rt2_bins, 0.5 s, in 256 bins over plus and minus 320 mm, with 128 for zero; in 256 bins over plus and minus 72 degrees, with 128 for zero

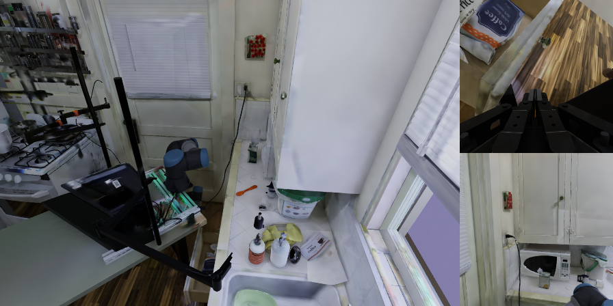R 43 -44 -406, -54 -57 -62, -84 32 44, 2. Camera -435 -1085 1055, 50 64 -58, 79 -62 0

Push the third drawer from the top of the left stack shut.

0 139 115 128 122 123 137 250
